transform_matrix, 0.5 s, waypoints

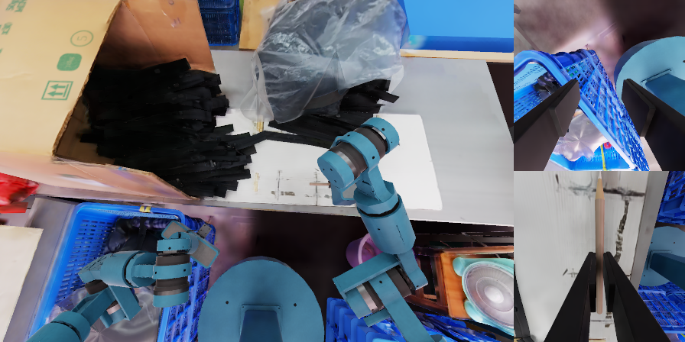R 528 -188 48, 1 -10 -99, -100 -2 -1, 6. L 355 200 -64, -2 12 -99, -52 -85 -9, 45. Camera 376 11 633, 30 3 -95, 3 -100 -2
right matrix: 0.015 -1.000 0.011 0.528 -0.995 -0.016 -0.103 -0.188 0.103 -0.009 -0.995 0.048; gripper: 0.006
left matrix: 0.853 -0.522 -0.017 0.355 -0.517 -0.848 0.117 0.200 -0.075 -0.092 -0.993 -0.064; gripper: 0.045

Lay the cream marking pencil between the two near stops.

right matrix: -0.039 -0.999 0.005 0.531 -0.994 0.039 -0.104 -0.155 0.103 -0.009 -0.995 0.016; gripper: 0.000
left matrix: 0.513 -0.846 0.144 0.398 -0.858 -0.512 0.050 0.101 0.031 -0.149 -0.988 0.036; gripper: 0.044
